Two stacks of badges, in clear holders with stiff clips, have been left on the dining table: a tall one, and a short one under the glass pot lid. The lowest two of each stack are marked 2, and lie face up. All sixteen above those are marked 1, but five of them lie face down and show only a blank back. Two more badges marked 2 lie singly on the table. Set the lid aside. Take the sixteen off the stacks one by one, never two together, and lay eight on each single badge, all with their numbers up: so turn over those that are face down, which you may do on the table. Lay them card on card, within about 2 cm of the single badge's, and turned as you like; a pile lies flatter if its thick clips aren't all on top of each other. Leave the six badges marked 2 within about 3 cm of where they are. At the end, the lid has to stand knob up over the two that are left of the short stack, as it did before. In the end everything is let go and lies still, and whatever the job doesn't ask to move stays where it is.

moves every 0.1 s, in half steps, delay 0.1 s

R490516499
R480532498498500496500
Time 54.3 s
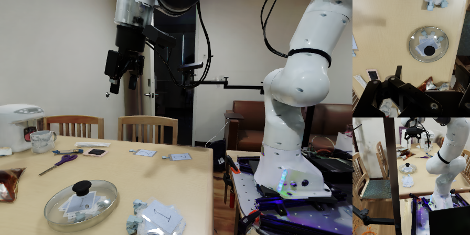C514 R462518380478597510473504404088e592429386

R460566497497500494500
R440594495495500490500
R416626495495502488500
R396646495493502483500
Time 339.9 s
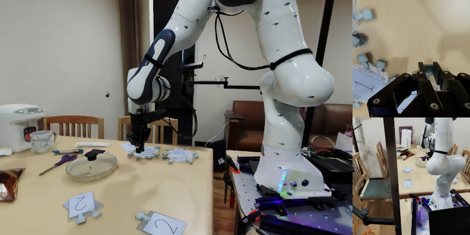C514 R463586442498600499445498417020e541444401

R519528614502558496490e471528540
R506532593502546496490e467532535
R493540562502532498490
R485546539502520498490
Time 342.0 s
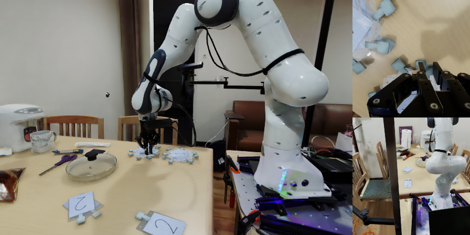C514 R466600460500600500423499436020e532453409

R500496498
R502496498
R504496496
R504496498
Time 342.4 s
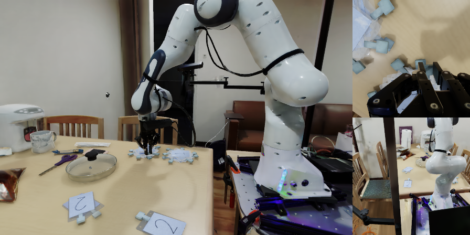C514 R465600460499600500422499437020e532453409

R504496498
R504496498
R504496498
R504496498
R504496496500500500540
R504494498500500500540
R504480496500500500540
R504466496500500498540
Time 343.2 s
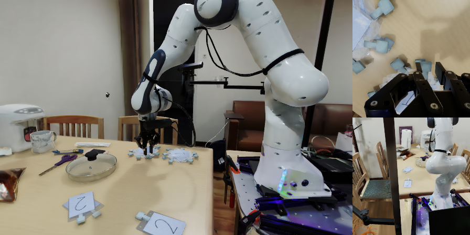C514 R465600460499600500422499437038e533453409

R483450487500496498540
R462438477500492496540
R425440458500486496532
R392444447501480494523
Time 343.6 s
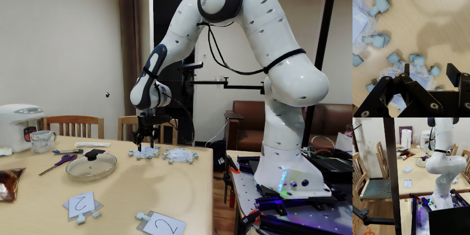C514 R460592457497600500424498435074e534451407

R371452439501478494514
R357460438501478492505
R350470441501478492500
R346478445503478492500
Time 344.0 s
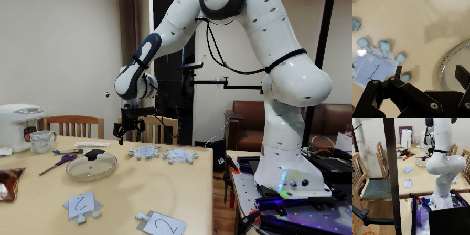C514 R441582446496600499431496428088e532452404

R348486449503480490500
R350488451505480490500
R367494459505484490500
R380498466505486492500
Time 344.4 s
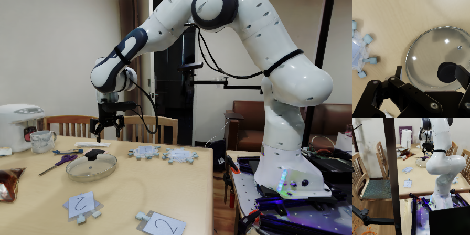C514 R420576437496600498438496422088e525459402

R410506476505488492500
R431510484505490492500
R456516492505494492500
R476518498505496492500
